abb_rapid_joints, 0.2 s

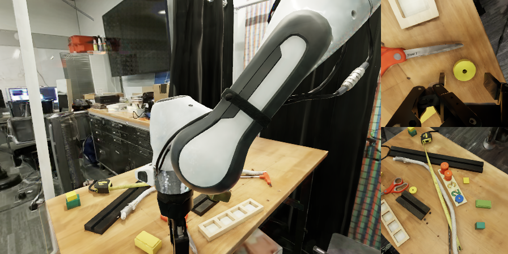R joints 26 5 6 -138 3 144 -30, 417 268 30, -2 2 -100, -86 50 3, 57. Camera 130 478 406, 71 -66 -24, -69 -73 -4
MoveAbsJ [26.2,4.9,5.9,-138.2,3.0,143.7,-30.5], vmax, fine, tool0;
g_MoveTo 56.9;

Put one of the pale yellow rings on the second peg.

MoveAbsJ [26.9,3.9,5.9,-139.3,0.4,143.7,-26.6], vmax, fine, tool0;
g_MoveTo 56.0;
